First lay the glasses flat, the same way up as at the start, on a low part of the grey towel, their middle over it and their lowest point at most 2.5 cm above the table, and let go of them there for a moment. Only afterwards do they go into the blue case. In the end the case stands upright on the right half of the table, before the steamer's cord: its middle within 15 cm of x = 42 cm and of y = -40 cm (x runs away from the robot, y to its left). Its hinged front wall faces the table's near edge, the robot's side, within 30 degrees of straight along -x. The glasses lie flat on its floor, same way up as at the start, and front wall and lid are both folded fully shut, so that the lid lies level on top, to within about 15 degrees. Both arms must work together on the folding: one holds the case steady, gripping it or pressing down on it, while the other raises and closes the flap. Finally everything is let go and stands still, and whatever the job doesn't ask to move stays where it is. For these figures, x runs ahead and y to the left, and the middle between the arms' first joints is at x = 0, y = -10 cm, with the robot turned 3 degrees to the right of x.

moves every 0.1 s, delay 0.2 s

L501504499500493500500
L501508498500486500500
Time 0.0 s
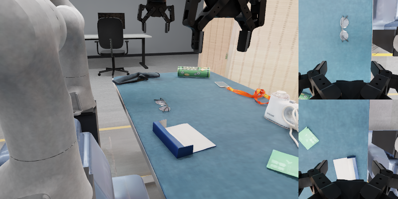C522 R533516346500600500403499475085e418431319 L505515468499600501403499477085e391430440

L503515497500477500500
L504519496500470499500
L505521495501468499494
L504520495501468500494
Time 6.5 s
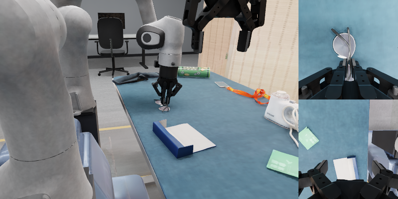C522 R533516346500600500403499475085e418431319 L516585453493600500598507519009e455429460

L500501500500500500491
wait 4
L500493500
L500485500
L500471500
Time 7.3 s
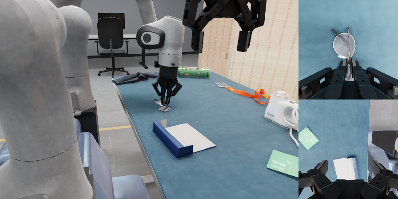C522 R533516346500600500403499475085e418431319 L516585453493600500598507519009e454429459

L498464500
L498476499
L498493500
L499504500
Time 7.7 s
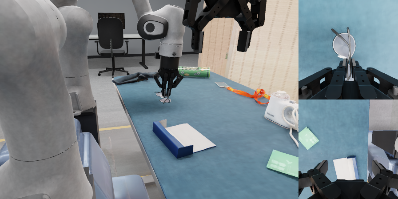C522 R533516346500600500403499475085e418431319 L517574453493600500598507519009e445425451

L500502502
L501498501
hold
hold
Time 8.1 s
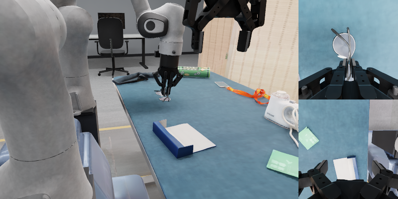C522 R533516346500600500403499475085e418431319 L516574452493600499598507519009e444425449

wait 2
L498492511499503500491
L496484520499507499491
L493474539498512499491
L490472549498516499491
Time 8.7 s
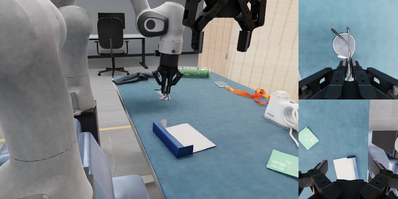C522 R533516346500600500403499475085e418431319 L516572455493600499598507516009e441425447

L490477558497518499491
L491484559497519499500
L491493559498520499500
L492497560498520498500
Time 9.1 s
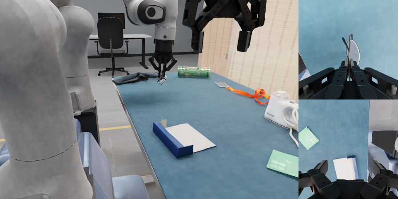C522 R533516346500600500403499475085e418431319 L512562476495600499600505492003e432423443

R496509506500499500500 L491501561498520498497
R492519513500498500500 L492502561498520498497
R486536524500496500488 L492501562498519498497
R483544529500495499488 L492501562498520498497
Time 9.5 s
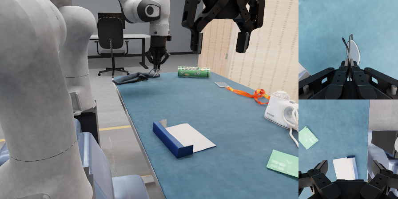C522 R532518348499600499403499474085e419431319 L507560501497600498593502463003e434423451

R482548531501495499484 L491501562498520499497
R482546531501495499492 L491501561498520499497
R483545531500495500486 L492501561498520498497
R483546532500495500492 L491502561498519498497
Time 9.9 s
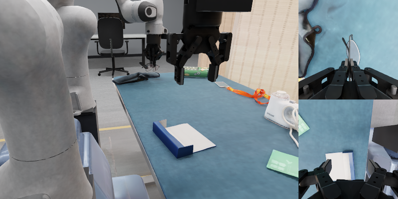C522 R525536359500600500406500467068e421430318 L503560526498600496578499438003e438425463

R484545533501496500490 L491503561498519498497
R484544534501497500495 L492503561499520498497
R487535533500498500495 L492507562499520498497
R490528530 L491512560499520498497
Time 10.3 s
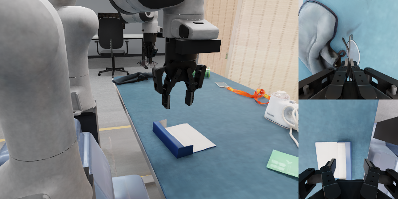C522 R517554372500600500408500460053e433425322 L498561551500600495557496418003e442430477

R496516521 L493516551498516498497
R497511514 L495517542499513498497
R499505506 L498513526499509499497
R499502502 L500509516500505499497
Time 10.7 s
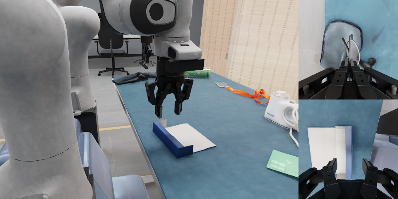C522 R513564382500600500409500459049e446423330 L494565574501600494534494406003e445437491

L500505506
L500502503
hold
hold
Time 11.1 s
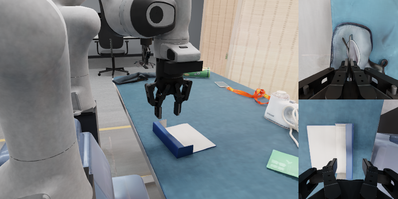C522 R513565383500600500409500459049e447423331 L494568580502600493527493404003e445441496

hold
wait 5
L500501500503501500497
L501502500507502500497
L501503499513502500497
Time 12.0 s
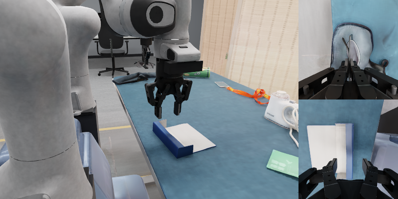C522 R513565383500600500409500459049e447423331 L494569580502600494527494404003e446441496

L501503498517502501497
L500504499519502501497
L500505499519502501497
L499505501519502501497
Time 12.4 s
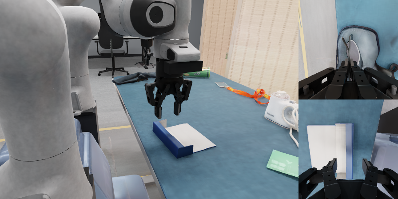C522 R513565383500600500409500459049e447423331 L495570581502599513523512403003e447439493

L499504500519502501497
L501504501519502502497
L501507501516501502497
L501504502512501501497
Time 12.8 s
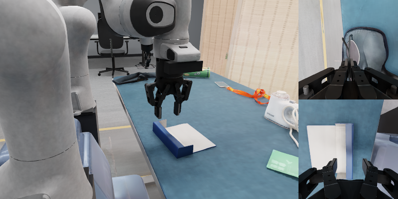C522 R513565383500600500409500459049e447423331 L495572581502592538519537409003e454439488

L501502502513502501497
L498502503516502501497
L501502501513501501497
L505503499511501500497
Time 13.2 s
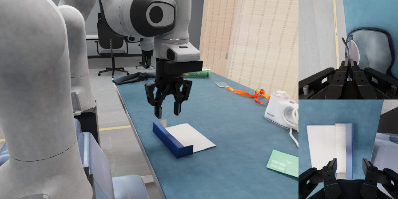C522 R513565383500600500409500459049e447423331 L495574582501584554515554417003e472446479

L499501503510500500497
L496496505510501500497
L501500499508501501497e517524479
L503498499503500500497e503504491
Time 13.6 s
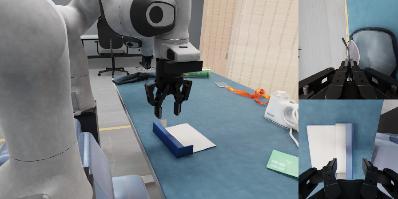C522 R513565383500600500409500459049e447423331 L496576582501575567513566426003e493463466

L497495502
L498496502
L502497501
L501498499
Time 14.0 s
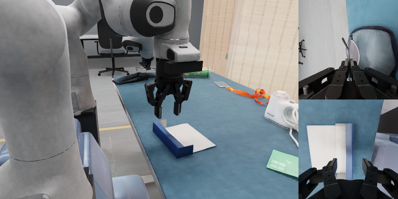C522 R513565383500600500409500459049e447423331 L496576582500572570512569429003e497469461

L500498500
L500498501
hold
hold
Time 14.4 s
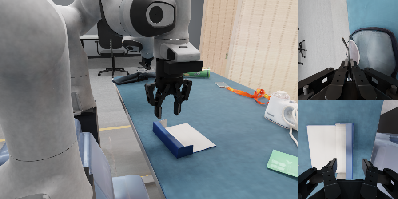C522 R513565383500600500409500459049e447423331 L496576582501572570512569429003e497469461

hold
R500507500 L500501500501500500497
R500515500 L500504500502500500497
R501525500 L500507500504500500497
R502530500 L500510499504500500497
R503527500 L500508499504500501497
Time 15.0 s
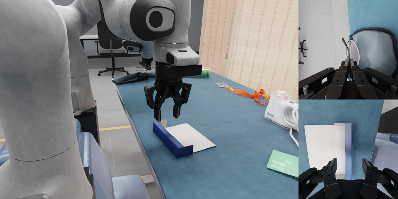C522 R513569383499600500409499459049e451423333 L496577582500570571512570430003e498471460

R502523500 L500506500
R502517501 L500504501502500500497
R501514501 L500504501
R501510502 L501503500
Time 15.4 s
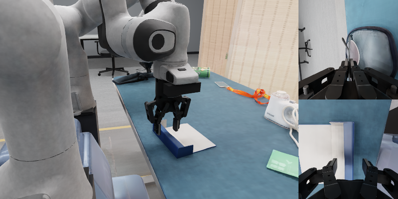C522 R513579382499600500409499459049e464424340 L496579582499567574512574433003e502479456

R501507501 L501502500
R502503501500500499460 L500500501500500500514
R502502500500500499460 L500499502500500500513
R501496500500500500460 L500499502500500500511e498494504
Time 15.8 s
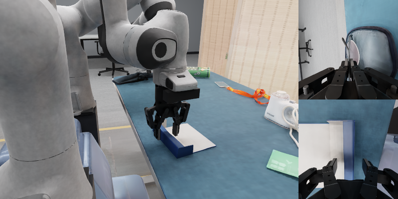C522 R513583383500600500409499459047e469425342 L496580582499567575512574434004e502480456

R500492500501500500464 Le498494504
R500484501500500500473 L499499497
R499479501500500500481 L499496494
R499477500500500500481 L500491489
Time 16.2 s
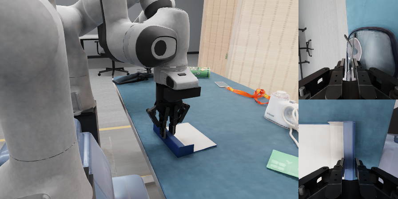C522 R513580383500600500409500459019e466425341 L497579582499566575512574434016e501479456

R500478500500500500481 L500487485
R500488499 L498487486496500500500
R500497500 L498488489492500500500
R501502500 L497491499485499499505e457431542
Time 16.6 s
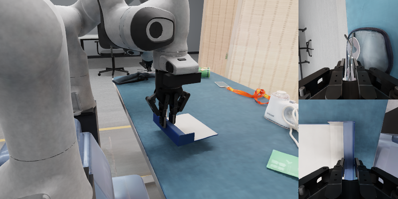C522 R513572383500600500409500459019e455423336 L497576578500567574512574434016e499473454

L496493505482499499505e438425559
L499497507480500499508
L499501504482499499500
L502503501488500499500
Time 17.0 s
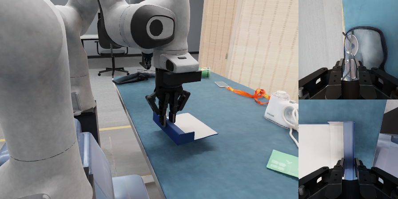C522 R513571383500600500409500459019e454423335 L495572577499580559514559420021e482451467

L502504502489500500505e460489530
L502503500491500500505
L501497504487499499500
L499496505484499499506
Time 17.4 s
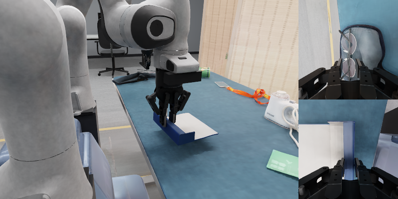C522 R513572383500600500409500459019e454423335 L495573578499590544516544411028e462439482

L500501503479499499506
L501500506480499498511
L503501504480499499507
L502502504484499499510
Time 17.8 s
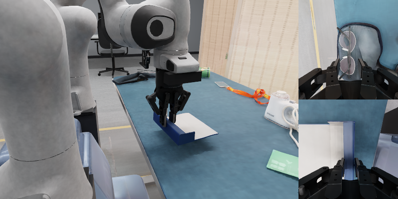C522 R513572383500600500409500459019e454423335 L494572579500598522519522404037e450438490

L502500505486499499505
L501500503491500499506
L501500502494500500500
L502500502
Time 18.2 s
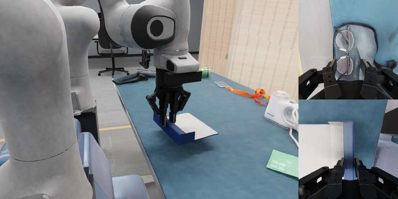C522 R513572383500600500409500459019e454423335 L494572580500600500521500402048e448441496

hold
hold
hold
hold
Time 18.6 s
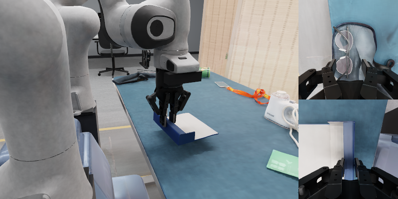C522 R513572383500600500409500459019e454423335 L494572581500600497521497402050e448442497

L500502501499500499460
L500503501498500499460
L501504502498500499460
L501504502497501500462
L502504501497501500472
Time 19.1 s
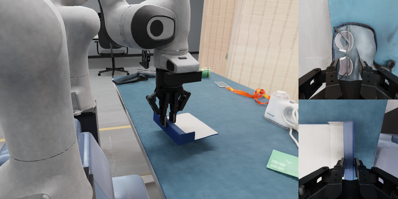C522 R513572383500600500409500459019e454423335 L494573581501600495521495402033e447443498

L501505502497500499481
L501505502497500499490
L501505501497501499500
L501504502
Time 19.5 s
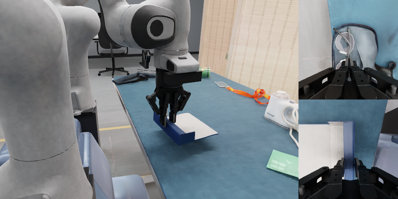C522 R513572383500600500409500459019e454423335 L495575582502600492521492403002e448445500

L501503501
L500504500
L500504500
L500505500
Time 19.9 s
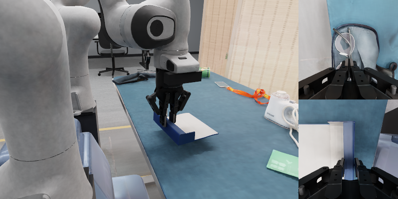C522 R513572383500600500409500459019e454423335 L495577582503599490520489403002e448447502

L500504500
L500504500
L500504500
L500505500
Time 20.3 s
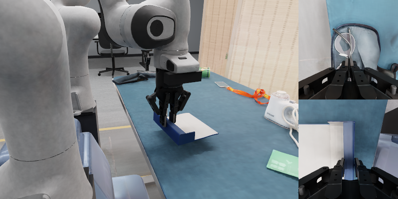C522 R513572383500600500409500459019e454423335 L495579582503599490520489403002e448447503

L500500500
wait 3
L500496500
L500492500
L500488499500500500540
L499487498499500500540
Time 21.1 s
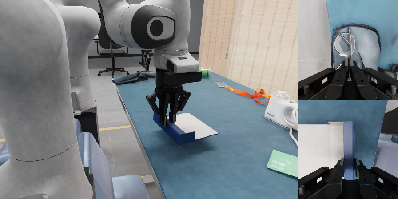C522 R513572383500600500409500459019e454423335 L495578582503599490520490403002e448447503

L499488498499500500540
L499489499500500500537
L500493500500500500528
L499498499500500500520
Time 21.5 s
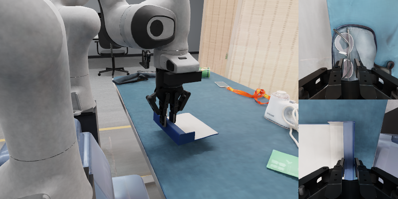C522 R513572383500600500409500459019e454423335 L495574582503599490520489403026e447445501

L499501499500500500511
hold
hold
hold
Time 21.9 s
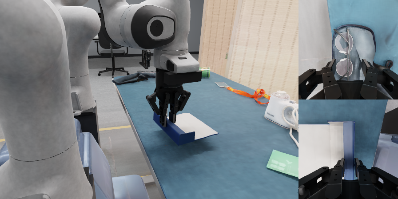C522 R513572383500600500409500459019e454423335 L495573582503599490520490403050e447445500

R503498499500493500490
R507497497500486500490
R514495494500477500490
R518494492500470501490
R519494492500468501490
